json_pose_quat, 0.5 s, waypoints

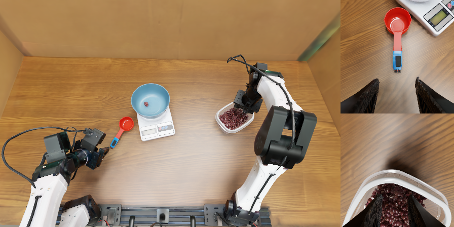R 417 -338 70, 10 -2 -99, -44 -90 -3, 30. L 231 242 86, 55 -31 -77, -48 -88 0, 51. Camera 13 -18 799, 46 -1 -89, 0 -100 1
{"right": {"position": [0.417, -0.338, 0.070], "rotation": [0.003, -0.973, 0.225, -0.052], "gripper": 0.030}, "left": {"position": [0.231, 0.242, 0.086], "rotation": [0.085, 0.913, -0.232, 0.325], "gripper": 0.051}}

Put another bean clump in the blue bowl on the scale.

{"right": {"position": [0.415, -0.338, 0.048], "rotation": [0.005, -0.967, 0.249, -0.054]}, "left": {"position": [0.231, 0.243, 0.086], "gripper": 0.050}}
